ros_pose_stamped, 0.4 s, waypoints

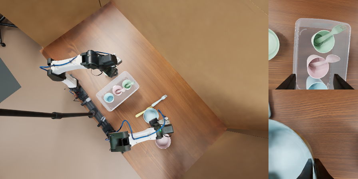R 321 -372 78, 28 19 -94, -14 -96 -24, 4. L 302 69 282, 32 -16 -93, 10 -97 20, 43. Camera 204 -263 1168, 14 17 -98, 77 -64 0
right_pose: {position: {x: 0.3214, y: -0.3723, z: 0.0780}, orientation: {x: -0.981, y: 0.088, z: -0.132, w: 0.110}}
right_gripper: {position: 0.0040}
left_pose: {position: {x: 0.3016, y: 0.0688, z: 0.2825}, orientation: {x: 0.981, y: 0.066, z: 0.157, w: 0.093}}
left_gripper: {position: 0.0430}

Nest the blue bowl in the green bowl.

right_pose: {position: {x: 0.3326, y: -0.3135, z: 0.2030}, orientation: {x: -0.979, y: 0.051, z: -0.170, w: 0.099}}
right_gripper: {position: 0.0000}
left_pose: {position: {x: 0.3024, y: 0.0688, z: 0.2905}, orientation: {x: 0.979, y: 0.073, z: 0.168, w: 0.095}}
left_gripper: {position: 0.0436}
